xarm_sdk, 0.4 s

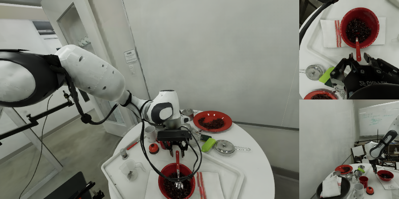R 594 -159 96, -18 -11 -98, -52 86 0, 44. Camera 293 -458 615, 56 74 -39, 70 -66 -25
arm.set_servo_cartesian([594.1, -159.0, 96.0, -179.9, -12.2, -148.9])
arm.set_gripper_position(447)

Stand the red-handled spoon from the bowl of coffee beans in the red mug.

arm.set_servo_cartesian([591.0, -158.7, 89.7, -179.9, -12.1, -149.1])
arm.set_gripper_position(450)
